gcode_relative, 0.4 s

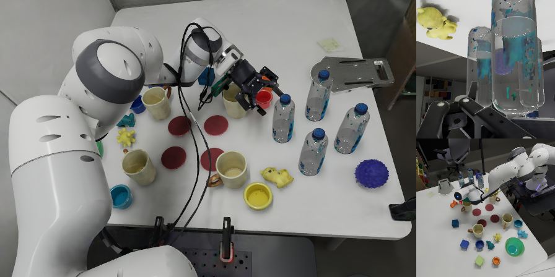R 580 -235 158, -51 -68 -52, 80 -60 0, 88. Camera 16 -196 856, 53 18 -83, 8 -98 -17

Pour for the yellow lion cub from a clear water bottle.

G91 G1 X-10.9 Y-15.9 Z-12.4 A0.2 B0.2 C0.0 S87.8
